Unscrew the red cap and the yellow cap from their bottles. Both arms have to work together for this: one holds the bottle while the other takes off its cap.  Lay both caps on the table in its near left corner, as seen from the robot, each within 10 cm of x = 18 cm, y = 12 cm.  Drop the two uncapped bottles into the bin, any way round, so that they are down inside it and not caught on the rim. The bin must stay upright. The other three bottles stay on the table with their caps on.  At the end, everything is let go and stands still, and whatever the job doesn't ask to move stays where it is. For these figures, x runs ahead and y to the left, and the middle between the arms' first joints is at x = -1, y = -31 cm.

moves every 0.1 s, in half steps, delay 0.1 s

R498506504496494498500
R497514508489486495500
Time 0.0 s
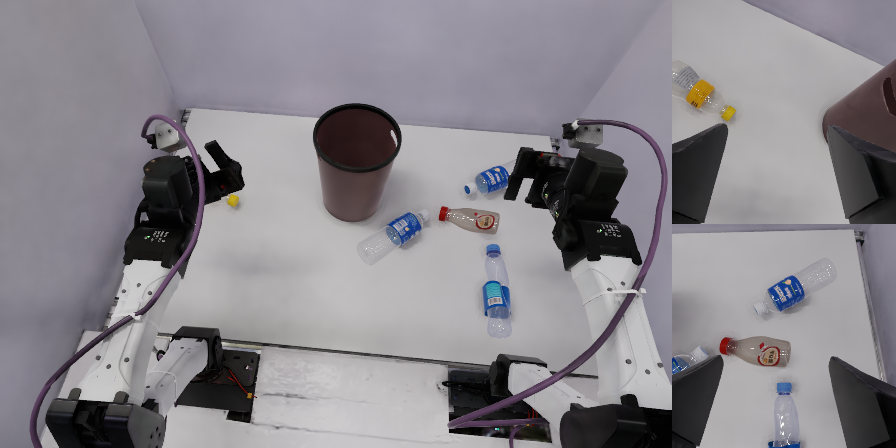C559 R601651370514540590599497486086 L444657376501530595592463511086

R496526515481474492500
R494530519477464490500
R492524521477454488500
R488516521479448488500
R484516520481444490500
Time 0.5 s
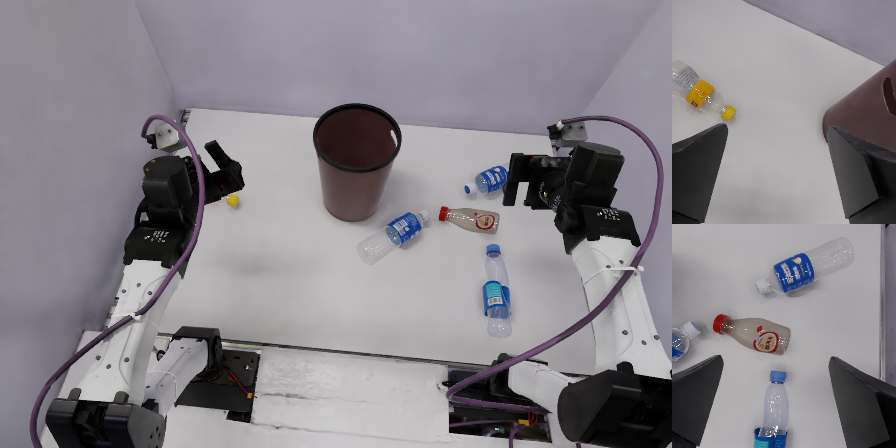C559 R602659372505552585600493498086 L444657376501530595592463511086

R482520518479442490500
R482524516479440492500
R482526516481440494500
R483528514483440494500
R483532512483440496500
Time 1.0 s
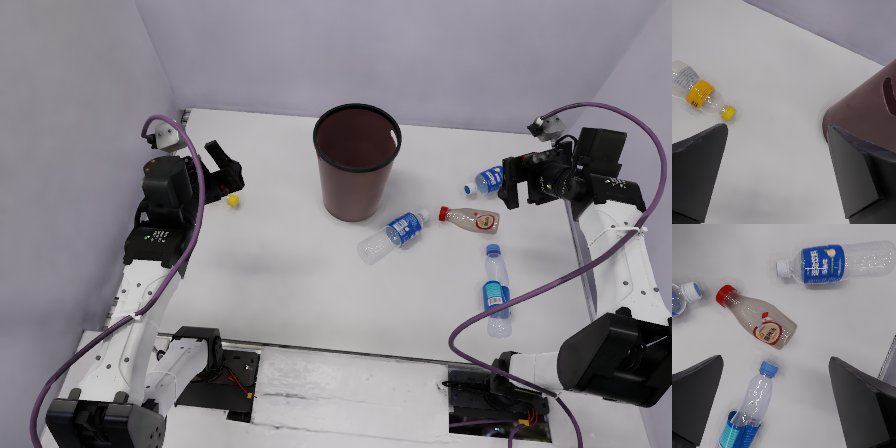C559 R600668377481566572594491532086 L444657376501530595592463511086

R481532512486438498500
R481534514486438498500
R481536512486436500500
R481538510488436499500
R481542506488436501500
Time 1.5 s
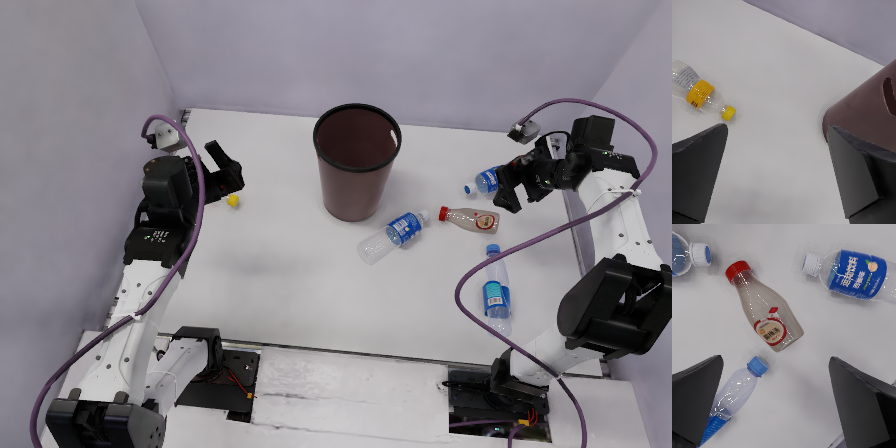C559 R599677380464575556580494559086 L444657376501530595592463511086

R480546504488436503500
R478550504490436503500
R478550502492440505500
R477534496494454505500
R477524494497460506500
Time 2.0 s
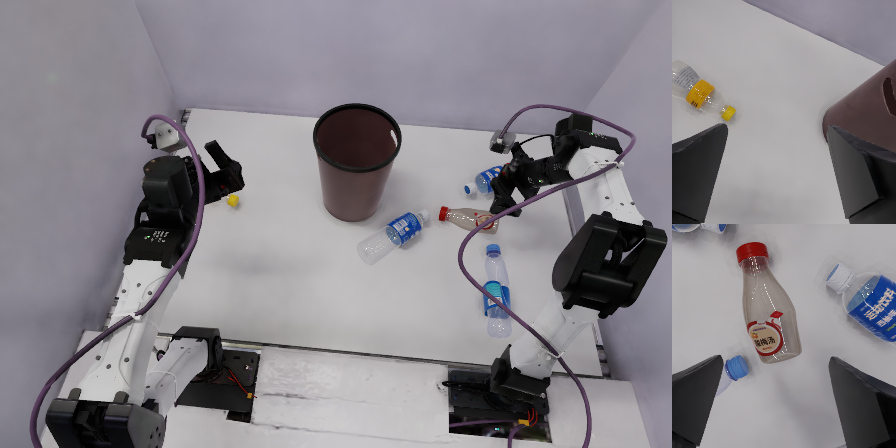C559 R599690383449580532552500585086 L444657376501530595592463511086

R477516496499468506500
R480514500501472508500
R478518498499476508500
R478514498499478508500
R478502498499484508500
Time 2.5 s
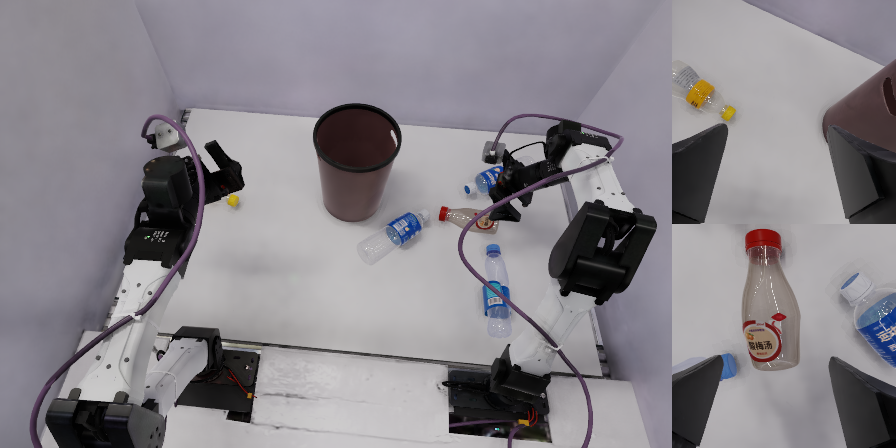C559 R599696383446581523539500592086 L444657376501530595592463511086

R478498498499486508500
R476498499499490508500
R476504499499490508500
R475508497497490508500
R475508497497492510500
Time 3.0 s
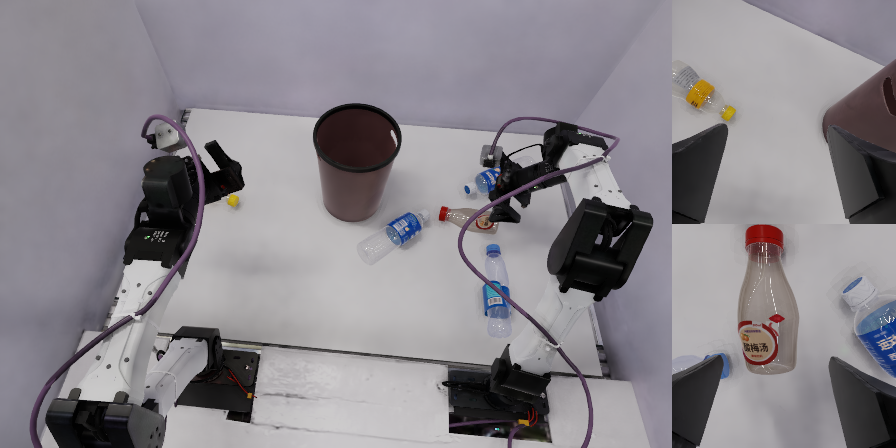C559 R599699384445581520534499594086 L444657376501530595592463511086

R475504495497494510500
R475500495497494510500
R475498495497496510500
R475498495497496510500
R475498495497496510500
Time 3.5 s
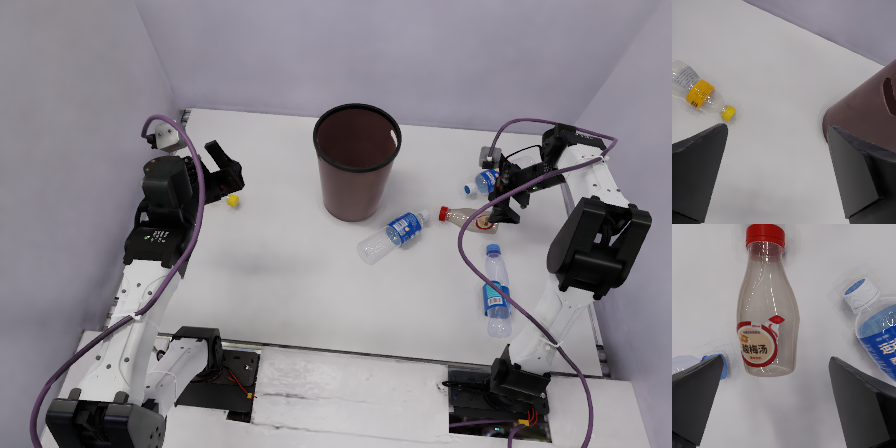C559 R599700384445581519532499595086 L444657376501530595592463511086

R477498494497496508500
R483500494497496506500
R489500495
R497498494
R500498496
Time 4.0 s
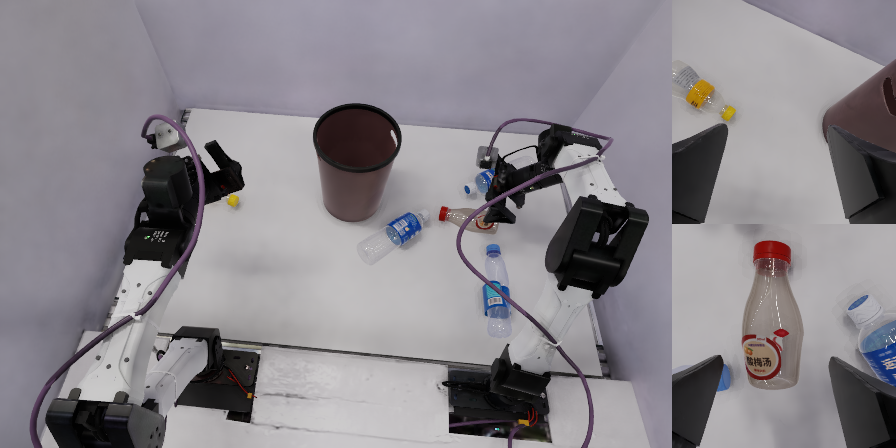C559 R596700384441579518530501595086 L444657376501530595592463511086

R502496500
R502496502
R502496502
R502496504
R502496504
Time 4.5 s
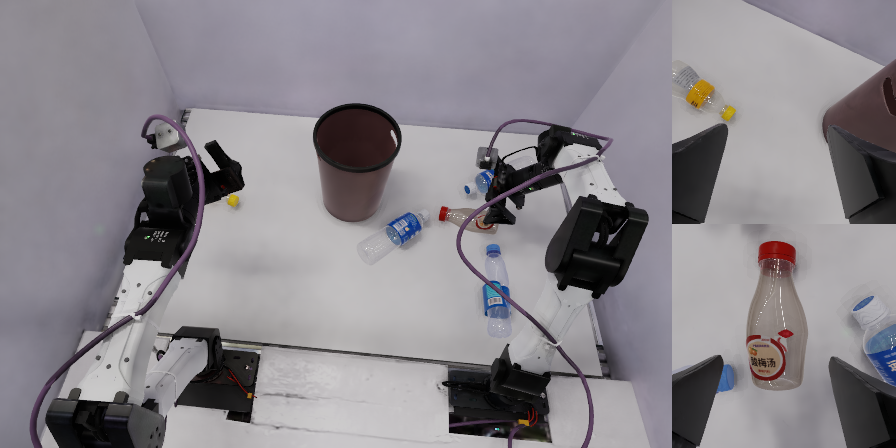C559 R595700383441579517530502595086 L444657376501530595592463511086

R502496504
R502498504
R502498502
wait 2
R502512498
R504526496
R503550494
R503572488
R503564490
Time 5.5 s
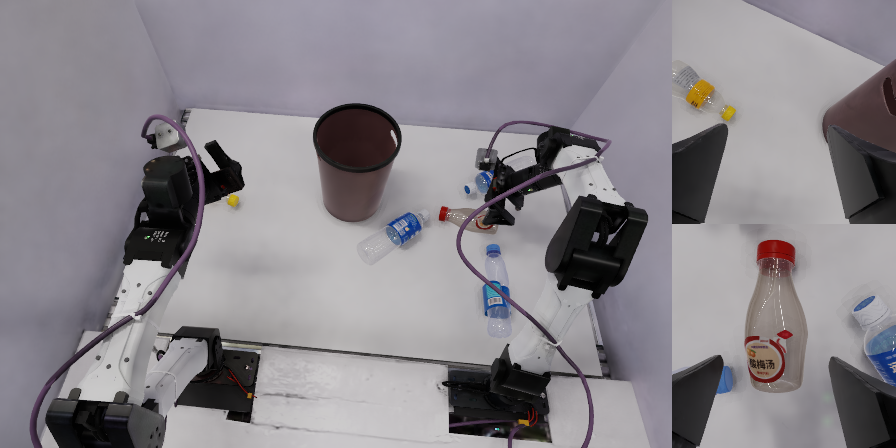C559 R595702382440579517530503595086 L444657376501530595592463511086

R508560497
R510554503
R508558499
R508550495
R508544495
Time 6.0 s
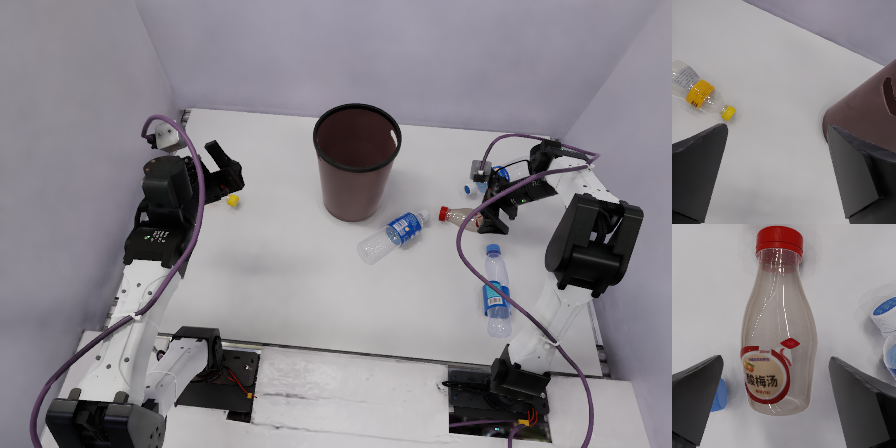C559 R595711382440579517530502596086 L444657376501530595592463511086

R510538497
R510538495
R509542491
R507538491
R507536491
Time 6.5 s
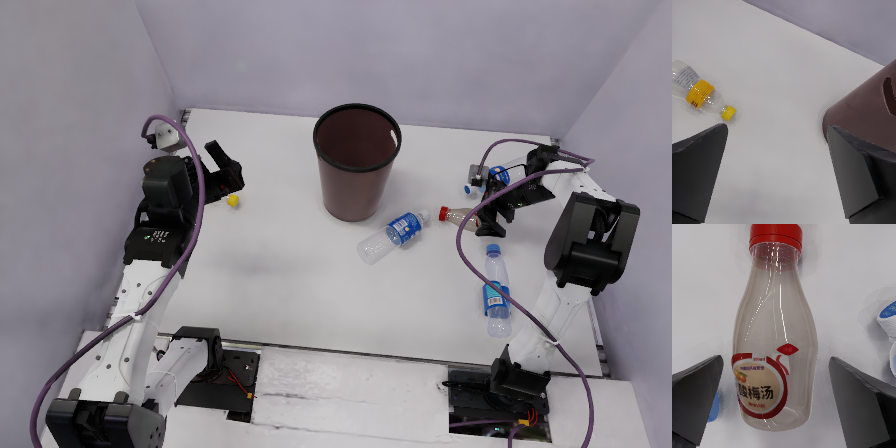C559 R595714382441579517529501596086 L444657376501530595592463511086

R507536491
R509534489
R507532489496504498491
R507526489496502498491
R507522489496502498493
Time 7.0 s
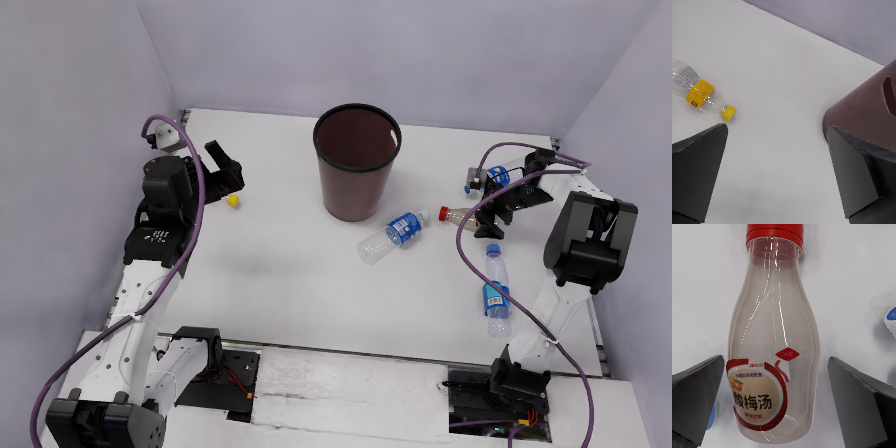C559 R595717382441579518529501596081 L444657376501530595592463511086

R509522487
R509522487
R507520489
R505514493498502498460
R506506497500502498460
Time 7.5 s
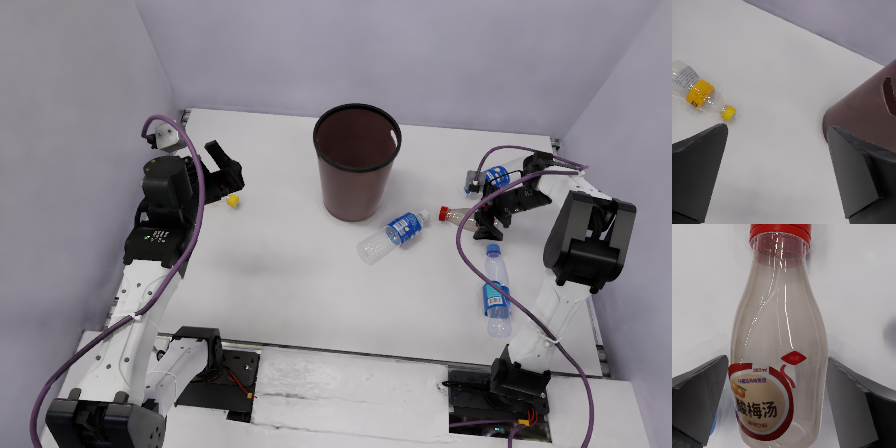C559 R595719381440579516529502596073 L444657376501530595592463511086

R506502499500502498460
R504500500500502498460
R504500500500502498460
R504500500500502498460
R504500498
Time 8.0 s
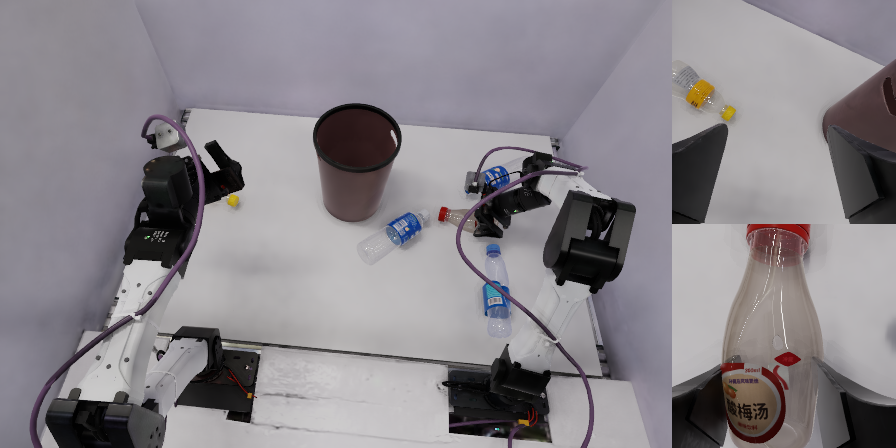C559 R595720381440579516529502596057 L444657376501530595592463511086

R504500500
hold
hold
hold
hold
hold
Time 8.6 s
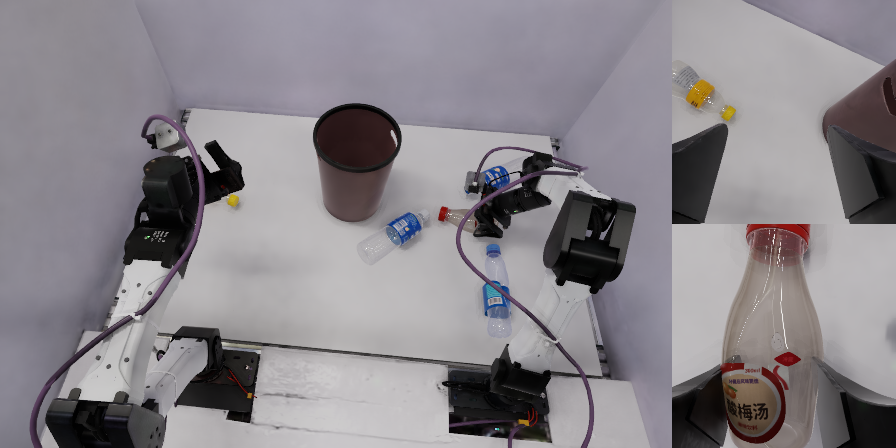C559 R595720381441579517530502595057 L444657376501530595592463511086

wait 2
R502484500 L510502497502508504477
R502468500 L519506492503516506477
R498440498502498502490 L535512486505530511483
R494414497 L550512480510540517500
R483390496507498505490 L560510479514550521500
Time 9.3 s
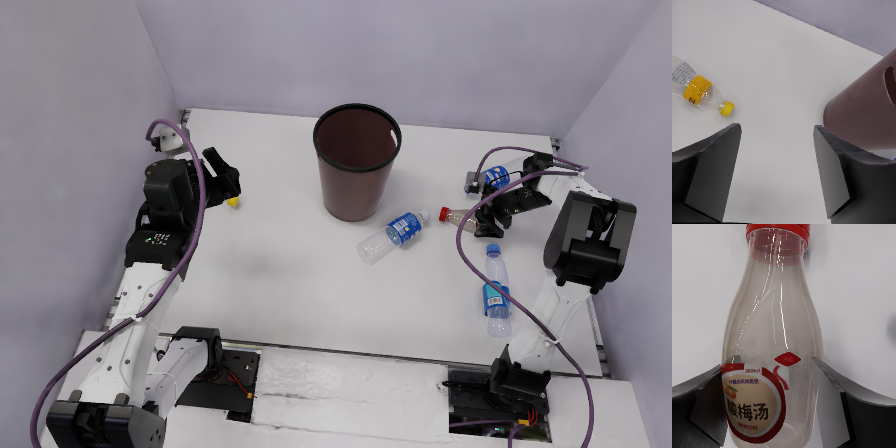C559 R596719380442580516530503595057 L446659374505531595594465506063

R470370497513496509490 L566506481519554522500
R455366493518494514490 L566500481522556522500
R444370486518492518490 L566500481524556521500
R430382482517490522490 L568498478526558521500
R413392475515486527490 L568498478526558521500
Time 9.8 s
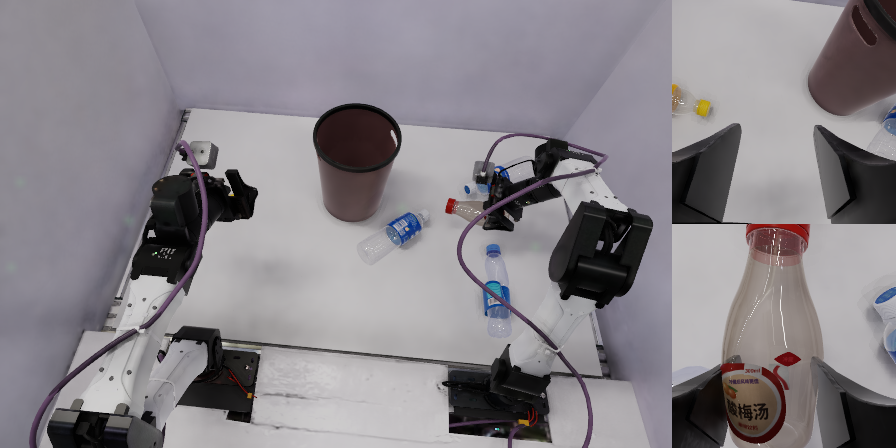C559 R596704378443580520530498595057 L456665370529529591594475477063

R394406473513482529490 L570498476526558521500
R382418471509478531490 L568500476526558521500
R374434470505476532490 L568502474528558521500
R372444472503474530490 L566504475528558521500
R372454470501474530490 L565506473528558519500
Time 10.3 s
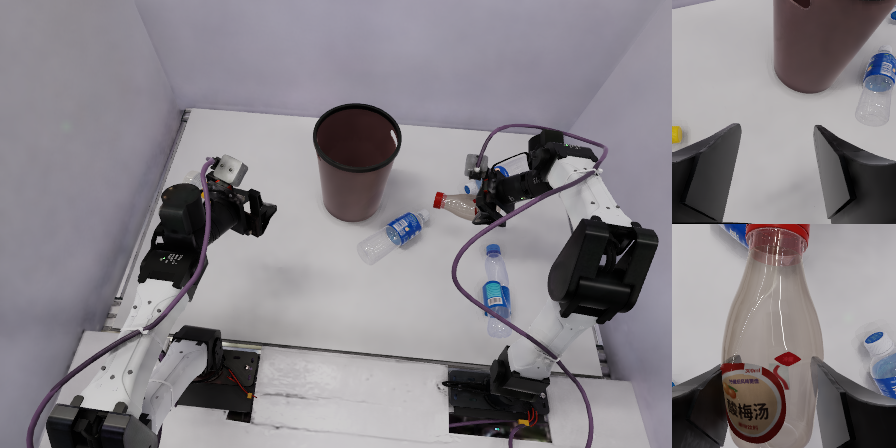C559 R585693375438576520523494597057 L466667366552526581585487450063

R372456470503474530490 L565508473526558519500
R374460470505476532490 L565510471528558517500
R376460471507476531490 L563512471526558517500
R377460475512476533490 L563516469528558517500
R377458477514476533490 L561514469528558515500
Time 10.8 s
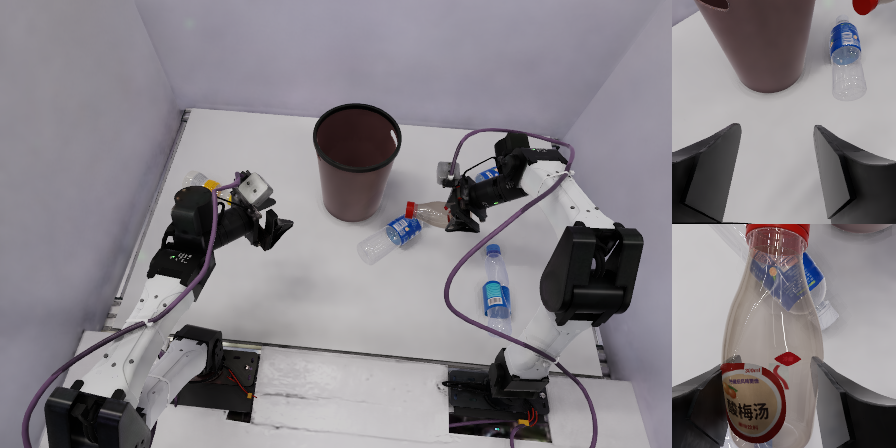C559 R565693369430571509509497600057 L478671361574525562563504423063

R377460477514476535490 L561514467530558513500
R377460479516476534490 L561514465529558511500
R377458479516476534490 L559514465529558511500
R377460479516474534490 L559516465527558509500
R377458479516474534490 L547510469525548505500
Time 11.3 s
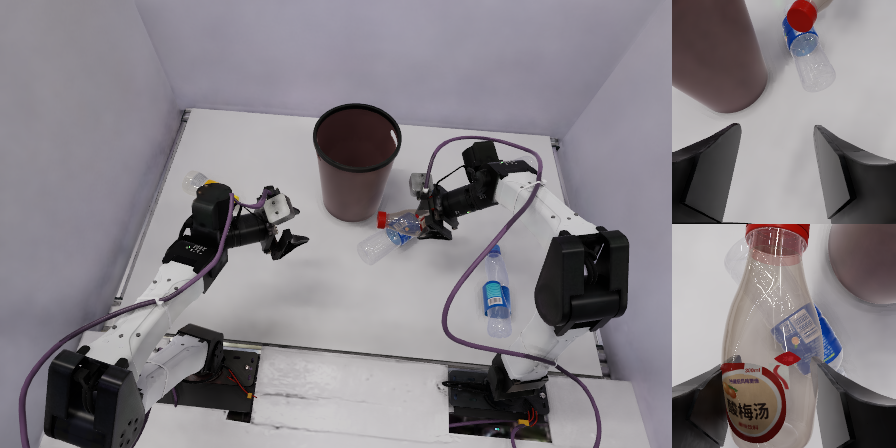C559 R550694364424565503498493600057 L488676356587526541538516409063

R385456480514476535490 L538500476522540502500
R406456482512480533490 L525488485520528498500
R418452483511482531490 L517484490516520496500
R426452484511482529490 L511482495512514497500
R428452482511482527490 L510482497510510497500
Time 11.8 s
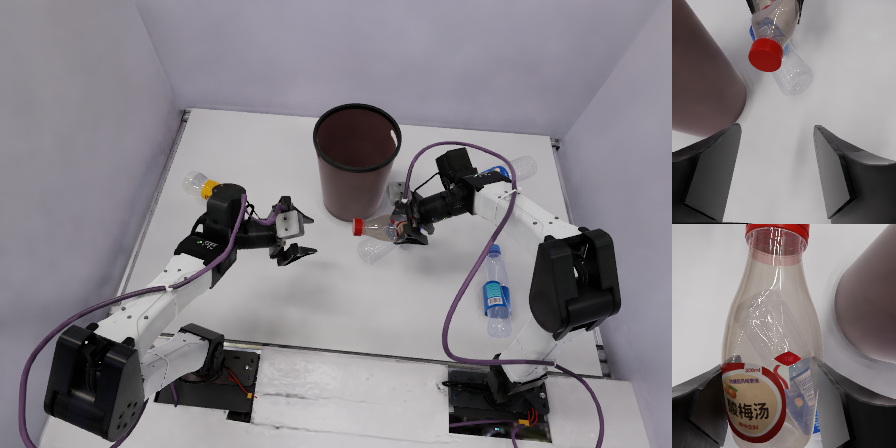C559 R535695361419558499490488599057 L494680352593528524517524405063

R432452481509482527490 L508482497508508497500
R438454481507482525490 L508482499508508495500
R450454483507484523490 L506484499506506495500
R452454483505486524490 L506484501504504498500
R452456481504486522490 L504488502
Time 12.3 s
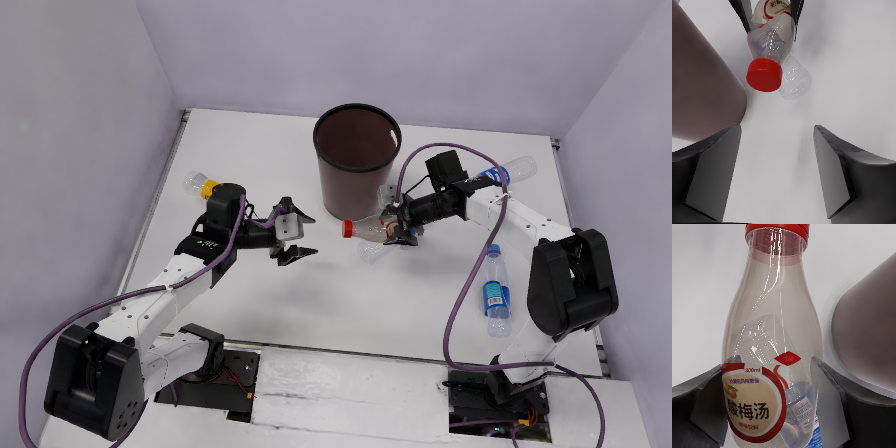C559 R530694361417555497486484598057 L495679351594526522515527405063

R449458477504484522490 L502490502
R447456478504482522490
R453456479504484522490 L498504500
R460458480504486520490 L498504500
R464460482502486520490 L498504500
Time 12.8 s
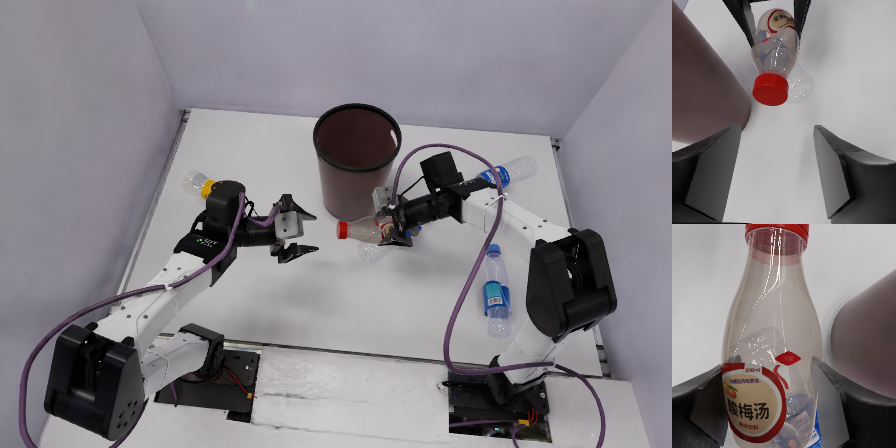C559 R527694360416554497485482597057 L496677352594525522514528405063

R466460482502486520490 L500504498
R466458482502486518490 L500504498
R468458481502486518490 L500504498
R470460485502488516490 L498504500
R477464490504492514490 L498504500
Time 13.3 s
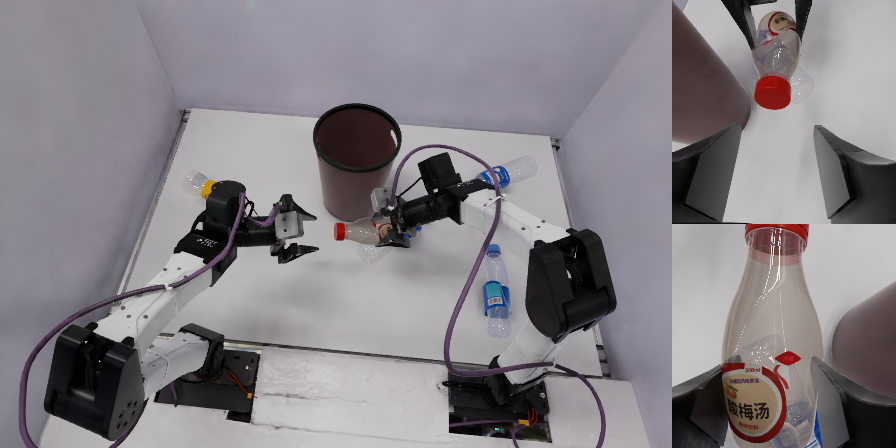C559 R525693358414551494483482597057 L496677352594525521514528405063

R486470498503494512490
R492478503503498508490
R496488504
R499496506
R501498506
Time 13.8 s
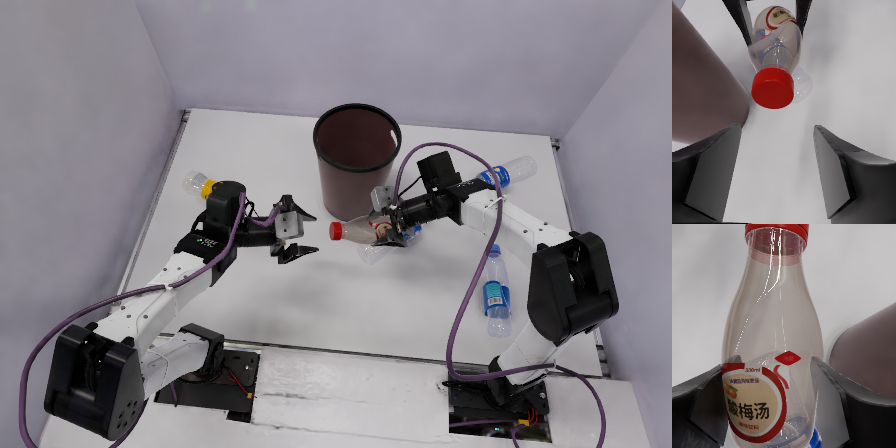C559 R522689357412546492481480596057 L496677351594525521514528405063

R503500506
R502502504
R502504502
R502504502
R502504502
R502504502
R502504502
R502504502
R502504502
R502504502 L511504509500502498500
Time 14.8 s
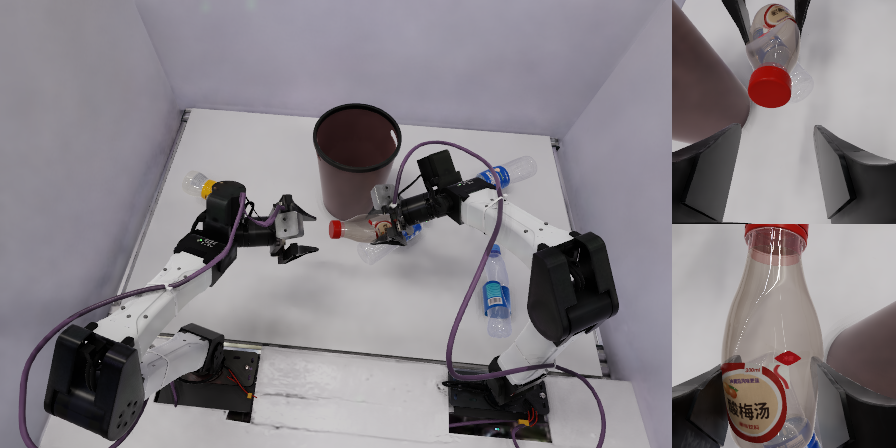C559 R522689357411546492481480596057 L496677351594525522514528405063

R502504502 L522506518
R502504502 L541510524502504496500
R502504502 L551502527505504493500
R502504502 L543490525509502493500
R502504502 L535482524509498493500
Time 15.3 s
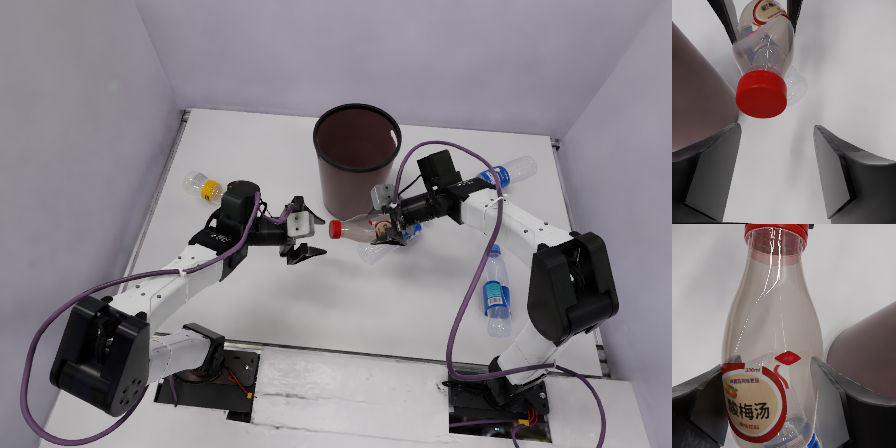C559 R522689357411546492481480596057 L500682352595528517511524403063

R502504500 L531476525511496493500
L522474522509496493493
L514478519507496493493
L505478513508496495494
L504478514508498495500
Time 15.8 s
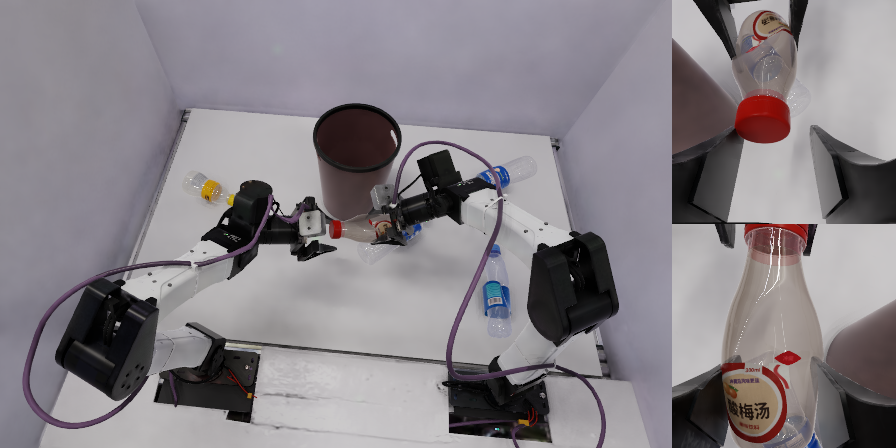C559 R522689358412546492481480596057 L505683354595527517510525404057

L503480512508498495500
L503480510506498495500
L503482508506498495492
L503488506504498498492
L500492504502500498494
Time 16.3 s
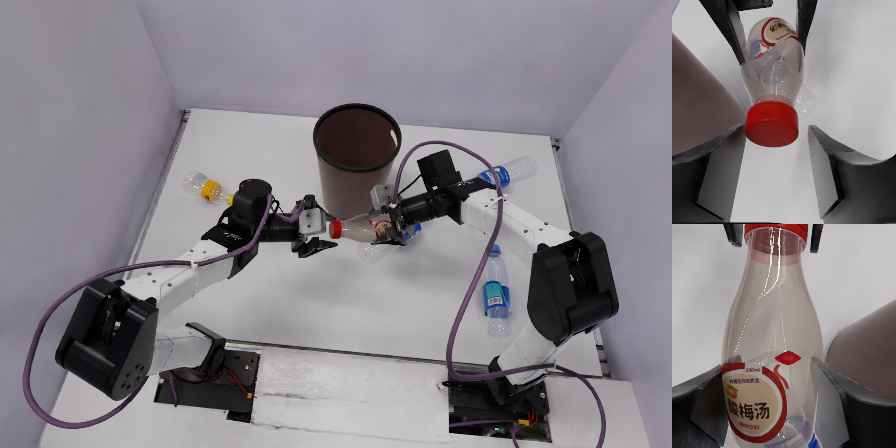C559 R522689358412546492481480596057 L506681355595525519512527404051

L500496502
hold
hold
L500502498500500500460
L500502498500500500460
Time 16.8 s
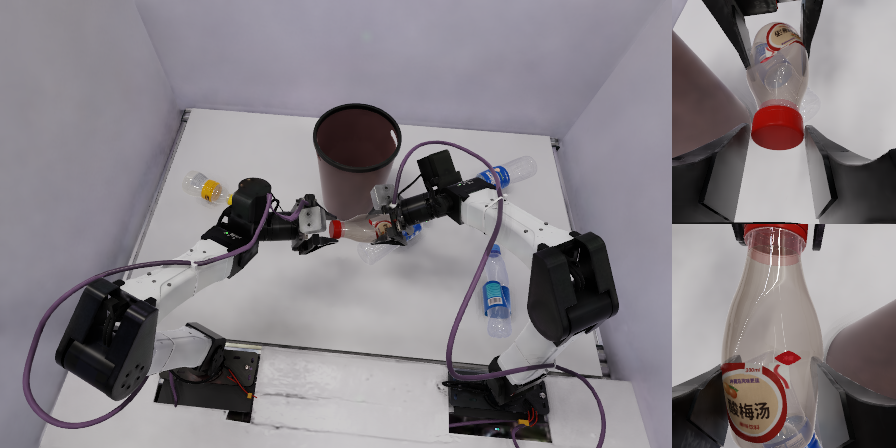C559 R522689358412546492481480596057 L506680356595524519512528405048

L500502498500500500461
L498502498500500500462
L498502498500500500462
L498502498477494496490
L498502498457490491490
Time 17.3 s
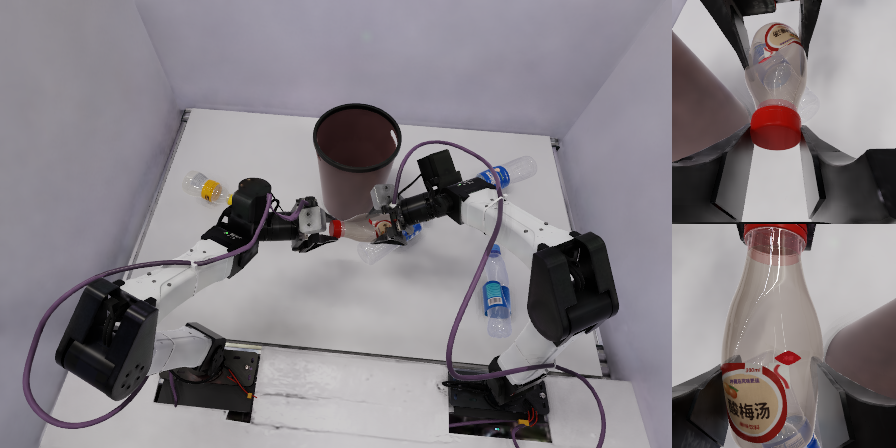C559 R522689358412546493481479596057 L506680356595524519512527405039

L500502498422482484490
L500502500395476479490
L500502500373472476490
L500500498360468473490
L500498496356466471490
